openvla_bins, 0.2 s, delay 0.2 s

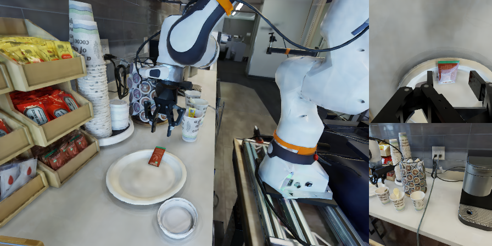R -78 29 598, -16 95 26, 95 22 -22, 53. Camera 393, 9 -88 -46

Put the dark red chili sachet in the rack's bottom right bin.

128 129 129 128 126 128 152
